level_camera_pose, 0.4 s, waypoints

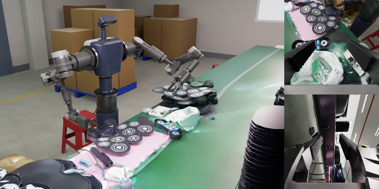R -302 857 1673, 78 -1 -63, -1 -100 0, 41. L 196 651 1819, -65 71 -28, -40 0 92, 73. Camera 873, 0 34 94, 100 0 0
R424714668578499437499400500041 L549663705435571472460500592073

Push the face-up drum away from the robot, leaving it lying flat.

R423715670578498437499400501042 L549663705435571472460500592075
